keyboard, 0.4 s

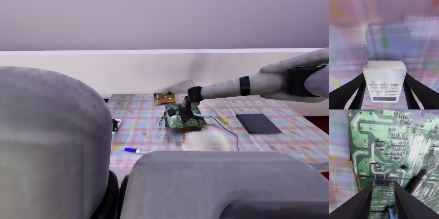R 125 485 378, 0 100 1, -19 -1 98, 35. L -346 530 327, 1 99 16, -100 0 7, 58. Base. Camera 547, 0 72 70, 100 0 0

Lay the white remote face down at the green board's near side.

R> a2 r44 s14 k1 j11 z5 L> d21 r39 s12 k6 q3 l5 x16 B 0 0 0.1
